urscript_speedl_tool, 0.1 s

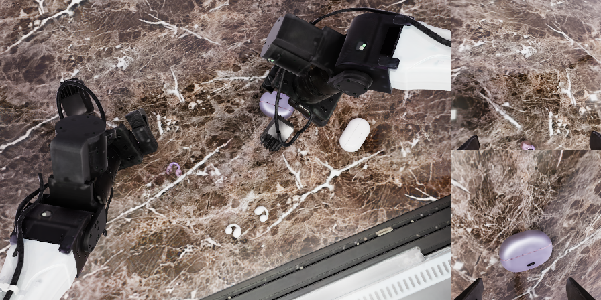R 109 689 225, -22 97 9, -83 -24 51, 74. L -179 661 170, 1 71 70, 93 -27 26, 95. Camera 757, 0 98 19, 100 0 0

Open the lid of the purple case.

speedl(in_tool([-0.012, 0.060, -0.006, 0.30, 0.05, 0.03]), a=5) # right
rq_move(26) # right
speedl(in_tool([0.000, 0.000, 0.000, 0.00, 0.00, 0.00]), a=5) # left
rq_move(0) # left
